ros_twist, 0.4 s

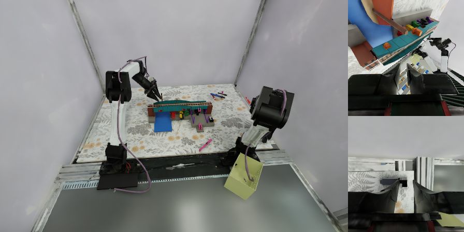R 114 -505 58, -22 -70 -68, -95 0 30, 41. L 372 106 159, -14 -69 -71, 9 -73 68, 21. Camera -381 67 707, 73 -6 -69, -8 -100 0

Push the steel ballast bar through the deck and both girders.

right_twist: {linear: {x: 0.000, y: 0.002, z: -0.001}, angular: {x: 0.00, y: 0.00, z: 0.00}}
right_gripper: {position: 0.000}
left_twist: {linear: {x: 0.000, y: 0.000, z: 0.000}, angular: {x: 0.00, y: 0.00, z: 0.00}}
left_gripper: {position: 0.022}
